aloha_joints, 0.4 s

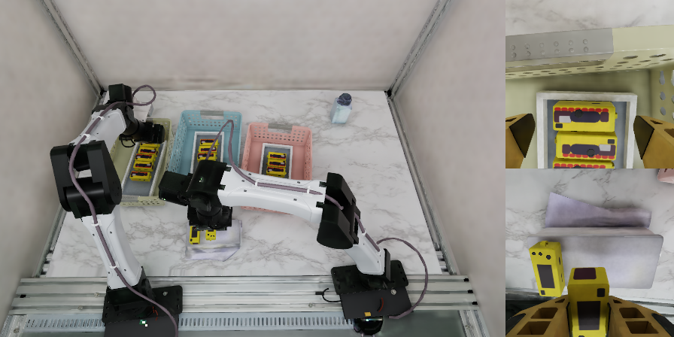R joints 71 125 118 -79 -1 72, 151 111 122, 1 8 -100, -6 -100 -8, 25. L joints 4 123 96 -39 5 13, 508 316 58, 40 -7 -91, -18 -98 0, 78. Camera -118 41 856, 50 -7 -86, -11 -99 1
[0.067, 2.149, 1.680, -0.686, 0.083, 0.220, 0.84, 1.233, 2.180, 2.064, -1.382, -0.014, 1.264, 0.27]

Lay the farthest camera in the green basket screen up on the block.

[0.066, 2.156, 1.678, -0.683, 0.080, 0.220, 0.82, 1.232, 2.183, 2.065, -1.377, -0.005, 1.263, 0.19]
